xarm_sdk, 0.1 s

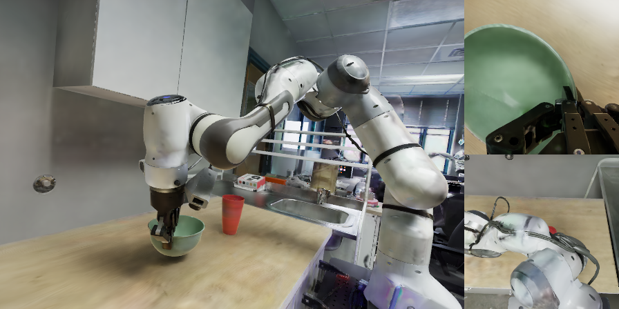R 494 364 69, 12 -25 -96, -45 85 -28, 4. Camera 107 754 331, 52 -85 -5, -85 -52 12
arm.set_servo_cartesian([494.3, 364.1, 69.5, -164.0, -0.3, -151.9])
arm.set_gripper_position(39)

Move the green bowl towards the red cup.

arm.set_servo_cartesian([484.7, 361.9, 55.1, -165.0, 0.0, -150.0])
arm.set_gripper_position(0)
